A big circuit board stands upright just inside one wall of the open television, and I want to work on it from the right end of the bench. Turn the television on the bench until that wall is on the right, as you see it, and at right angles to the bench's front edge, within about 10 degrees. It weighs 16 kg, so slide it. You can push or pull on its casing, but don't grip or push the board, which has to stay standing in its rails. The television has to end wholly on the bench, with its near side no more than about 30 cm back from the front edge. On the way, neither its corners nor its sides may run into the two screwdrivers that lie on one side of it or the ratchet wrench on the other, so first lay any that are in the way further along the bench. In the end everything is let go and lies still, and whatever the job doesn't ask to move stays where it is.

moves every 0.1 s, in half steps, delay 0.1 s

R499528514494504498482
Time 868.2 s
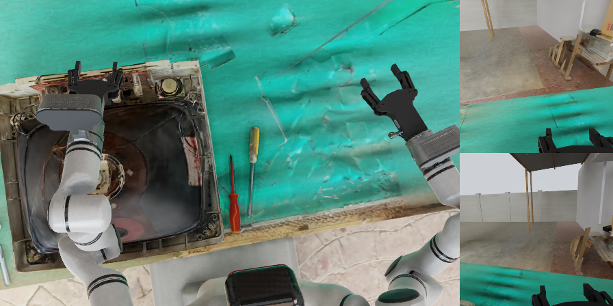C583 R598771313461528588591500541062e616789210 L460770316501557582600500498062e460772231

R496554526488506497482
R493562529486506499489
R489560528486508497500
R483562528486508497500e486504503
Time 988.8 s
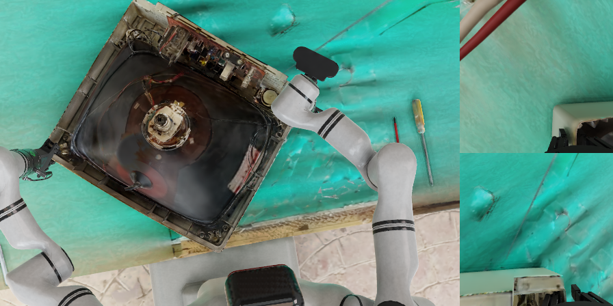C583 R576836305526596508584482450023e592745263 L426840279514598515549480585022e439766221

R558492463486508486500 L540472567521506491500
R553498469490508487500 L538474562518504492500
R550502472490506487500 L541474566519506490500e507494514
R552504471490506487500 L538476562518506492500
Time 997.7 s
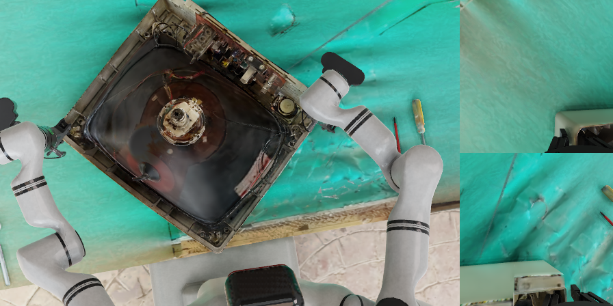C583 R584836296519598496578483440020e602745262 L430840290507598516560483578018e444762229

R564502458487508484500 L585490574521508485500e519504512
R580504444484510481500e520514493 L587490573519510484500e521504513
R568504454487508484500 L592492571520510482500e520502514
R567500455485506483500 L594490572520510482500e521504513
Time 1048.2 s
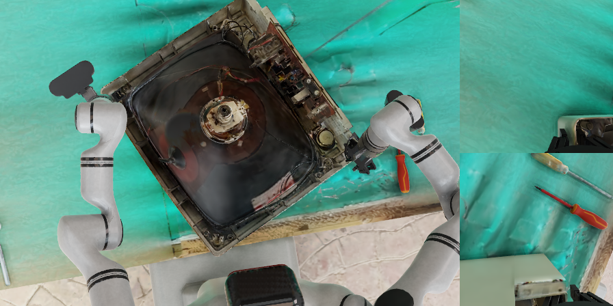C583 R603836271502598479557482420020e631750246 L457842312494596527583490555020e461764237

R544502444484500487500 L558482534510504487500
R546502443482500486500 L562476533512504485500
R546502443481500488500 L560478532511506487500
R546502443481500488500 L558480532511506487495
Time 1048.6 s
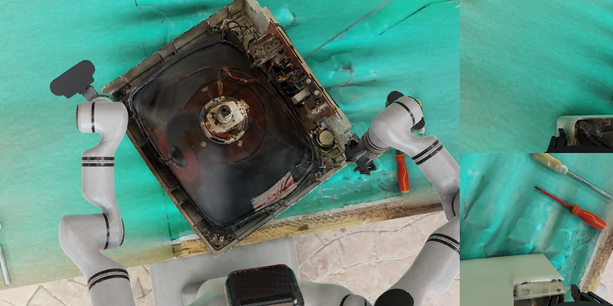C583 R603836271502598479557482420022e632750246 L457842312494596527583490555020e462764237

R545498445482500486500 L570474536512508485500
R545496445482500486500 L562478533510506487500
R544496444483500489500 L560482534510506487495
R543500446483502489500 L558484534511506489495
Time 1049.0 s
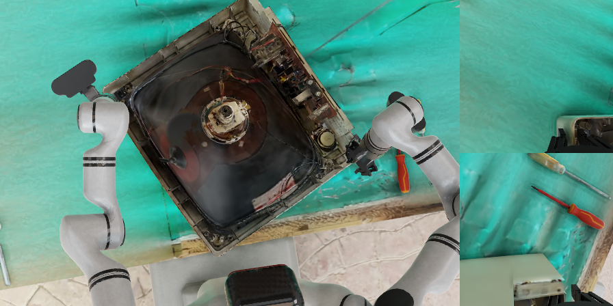C583 R604836270503598478556480420020e632749246 L458841313495596528583489554023e462764238

R545500440483500489500e511506487 L556488533511506489495
R542500443485500490500 L556486533511506489505
R538500448485502490500 L552490531511506489500
R537502450484502492500 L550488531511506489500
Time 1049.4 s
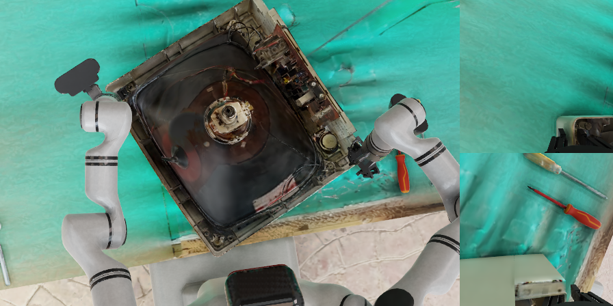C583 R605836269502598478556480419021e633750245 L460841314495596528584488553023e463764238

R537498450484502492500 L551482529511506489500
R537496450485502490500 L554478528511506489500
R536494452485502490500 L551482529508504490500
R535498454484500492500 L547488527508504490500
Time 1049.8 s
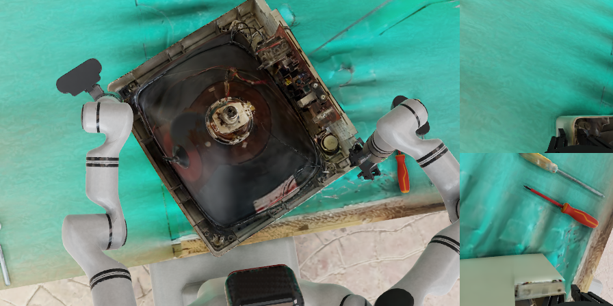C583 R605835267502597477554479419022e634750244 L461841314496596529584488552023e463764238

R533498455486500492500 L547490529510506491500
R533496455487502490500 L547492529510506491500
R533498455487502490500 L547492529510506491500
R534502453486500492500 L547486527510504491500
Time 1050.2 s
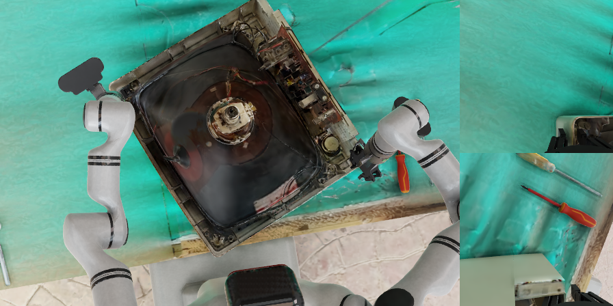C583 R606835267502597477554479418023e634750244 L462841315496596529585488552023e464764238

R534502453486500492500 L548480525510504491500
R534500451486502492500 L551478524510506491500
R534496451484502492500 L552480527509506488500
R534494451484502492500 L558480532511508489500
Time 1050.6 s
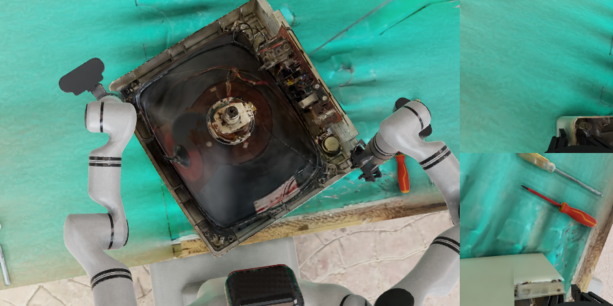C583 R606835267501597477554480418023e635750243 L461841315495595530585488552021e464764238

R535494449484502492500 L555482530510508491500
R535498449484500492500 L555486530510506491500e502494505
R534498451484500492500 L553488529508506490500e502494505
R534498451484500492500 L558488534511506489500e502492505
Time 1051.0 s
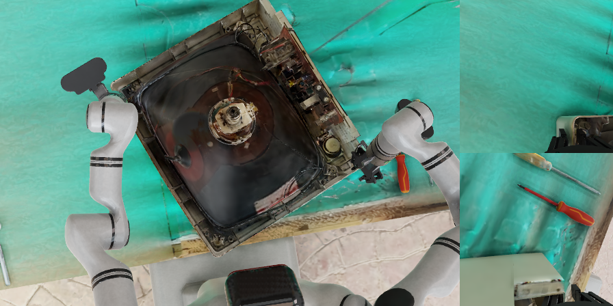C583 R606835266500597476553480418023e635749243 L462840315494595530586489550020e464764238

R534498451484502492500 L563490536512506485500e505494504
R535498449484502492500 L559492530510504487500
R536498447484502492500 L558486527510504487500
R536498446484502492500 L560486528510506487500
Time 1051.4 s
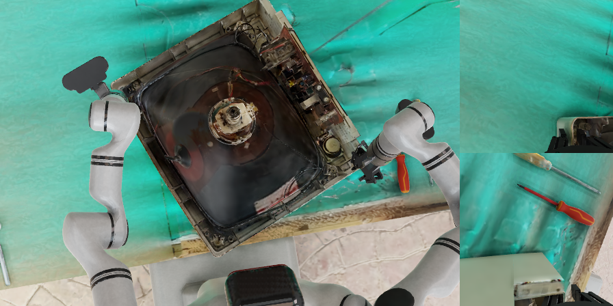C583 R606835265499597476552480417023e636749242 L463840316494595531586489550021e464764238

R535494449484500492500 L557484525510506487500
R540496443483500489500e509502488 L557484525509506488500
R536496446484500492500 L558488527509506488500
R534496451486500492500 L556492526509506488500
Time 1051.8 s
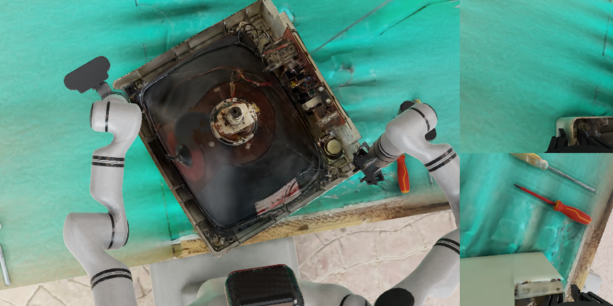C583 R607834264499597476552480417022e637749241 L464840316494595532586489549022e464764238

R534496451484500492500 L554494528509506488500
R534494453484502492500 L554492526509506488500
R534494451484502492500 L555486524509506488500
R533498449486500492500 L563492531511506487500e510500502
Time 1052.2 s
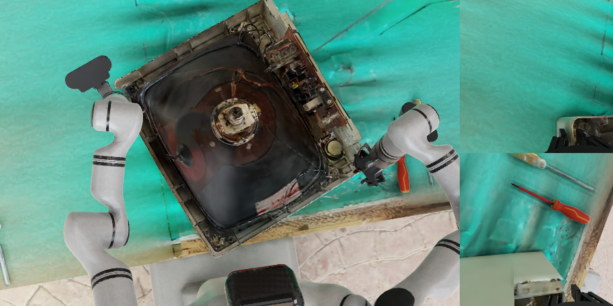C583 R607834264498597475551480416023e637749241 L464840316494595532587489549020e464764238

R534502447484500492500 L559492530511506489500
R535504445484500492500 L567492533512506485500e508500501
R535502445484500492500 L562490529511508487500
R536496446482500491500 L570494534512508485500e506498502
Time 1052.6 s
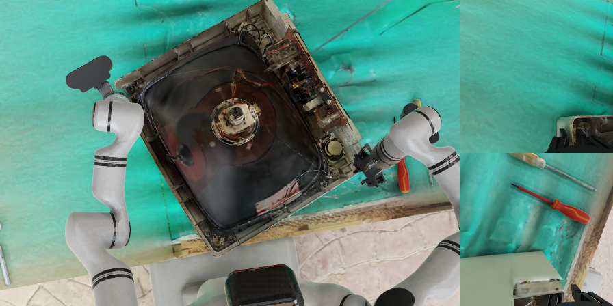C583 R607834264497597477551481416023e638749240 L464839316493595532587490548019e464764238

R536492446482502491500 L574492536512508485500e506498502
R537492444482502491500 L579490535513508484500e510500502
R537496444482500491500 L570490525510508485500
R542498431480500490500e510502487 L602498542515510478500e514500503
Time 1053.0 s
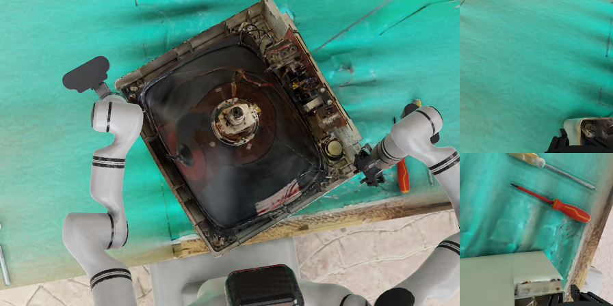C583 R607834264496597476550481415021e638749240 L464838317493594533588490547019e464764238

R538498437482502491500 L573498527508508486500e507498503
R538500437480502490500 L604504541513510479500e515498506
R538500436480500490500 L590508533509508482500e517500505
R538498436480500490500 L592506528509510482500e518502503
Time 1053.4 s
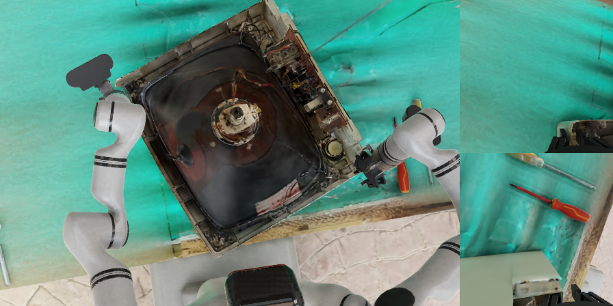C583 R607834263495597477549482415023e639749239 L463838318492594534588490547019e464764238

R538496436478502489500 L583498520508510484500
R539494434478502489500 L620512534511514478500e525504503
R541492434478502489500 L586506517507510483500e510500502
R541492434480500490500 L623518527509514478500e522502504
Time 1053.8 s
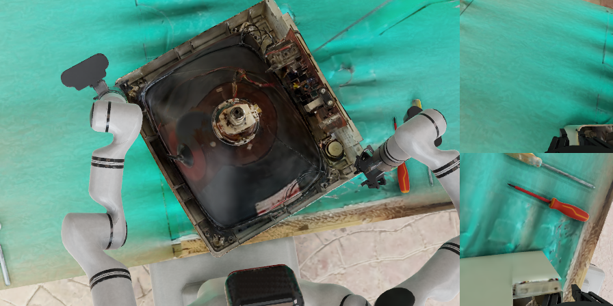C583 R607834263494597477548482414020e639749238 L463836319491593536588490546019e463764238

R546496421477500489500e510502485 L605520522505510481500e524502505
R547496418475500488500e510504485 L610520515504512480500e524502505
R544496427478502489500 L614518511504512480500e523506502
R541496428478502489500 L600516507504510480500
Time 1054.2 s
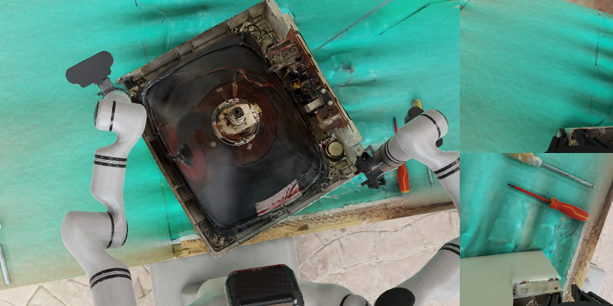C583 R607834263494597477548483414023e640749237 L462835321489592537589492545019e464763238

R541496428478500489500 L617520509503510475500e522508500
R542500426477500489500 L603518502500510478500
R545498425477500489500e507502488 L609518502501510477500e514502501
R541498428478500491500 L614516500501510477500e511504500
